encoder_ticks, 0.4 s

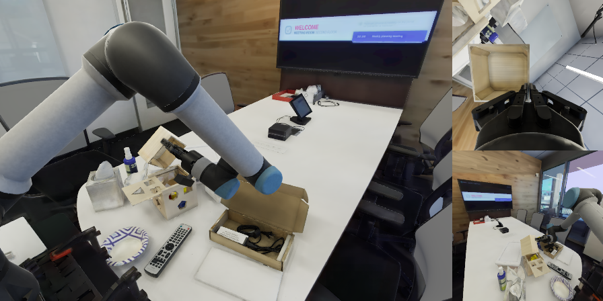R joints -203 -34 85 -14 -30 10, 537 151 297, -4 95 30, -72 -23 65, 5. Camera 84 -487 650, 69 56 -46, 62 -78 -2
-259,1660,3020,1883,1703,2165,5

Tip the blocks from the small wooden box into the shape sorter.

-261,1677,3007,1904,1689,2146,0
